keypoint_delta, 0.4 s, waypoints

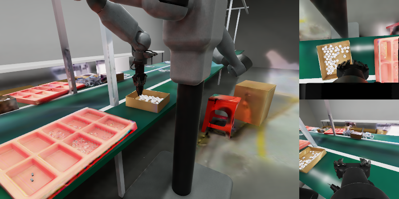R 195 220 1303, -80 58 16, 21 1 98, 89. L -59 286 839, -2 100 -3, -59 -4 -81, 18. Camera 379, 0 36 93, 100 1 0

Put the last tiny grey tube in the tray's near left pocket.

L550508600504501502510499509
